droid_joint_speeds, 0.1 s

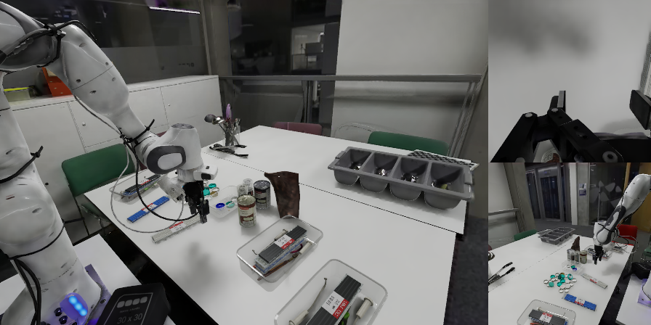R joints -1 1 -6 -154 4 155 -2, 410 -48 101, 0 1 -100, 13 99 1, 69. Camera 27 -674 627, 65 64 -41, 68 -73 -7

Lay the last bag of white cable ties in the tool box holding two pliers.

[0.17, 0.03, 0.20, -0.04, 0.01, 0.08, 0.36, 0.20]
